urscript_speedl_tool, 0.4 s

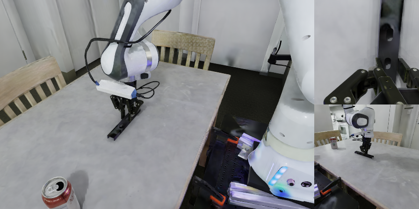R -123 538 652, -6 99 -13, -91 -1 42, 31. Camera 558, 0 59 81, 100 0 0

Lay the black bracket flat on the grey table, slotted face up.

speedl(in_tool([0.000, 0.001, 0.000, 0.00, 0.00, 0.00]), a=5)
rq_move(254)
